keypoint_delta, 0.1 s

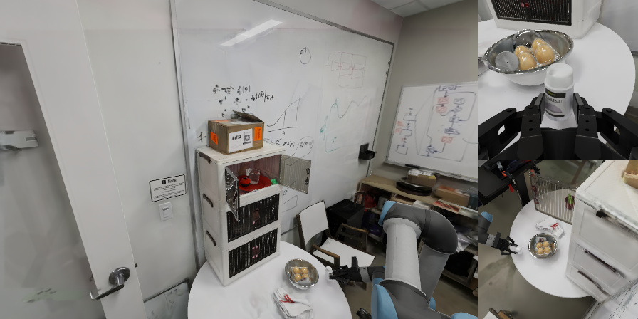R 555 1024 885, -78 48 41, 50 7 86, 34. Camera 1107, 0 31 95, 100 1 0

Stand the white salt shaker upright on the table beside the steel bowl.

R505528500508485527471478470
